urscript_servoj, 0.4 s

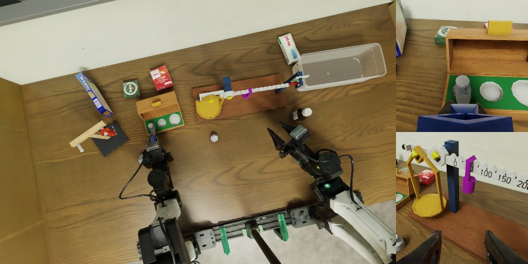R joints 14 70 22 36 -13 -5, 352 -127 194, 87 44 -23, 45 -89 0, 37. L joints 5 106 23 65 0 -1, 409 292 83, 94 9 -33, 10 -100 0, 14. Camera 330 135 935, 9 -1 -100, -22 -97 -1
servoj([0.2499, 1.2279, 0.3758, 0.6313, -0.2205, -0.0846]) # right
rq_move(156) # right
servoj([0.0948, 1.8530, 0.4028, 1.1269, 0.0039, -0.0129]) # left
rq_move(218) # left

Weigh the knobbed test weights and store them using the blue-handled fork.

rq_move(157) # right
servoj([0.1009, 1.7692, 0.3442, 1.0965, 0.0122, -0.0099]) # left
rq_move(255) # left
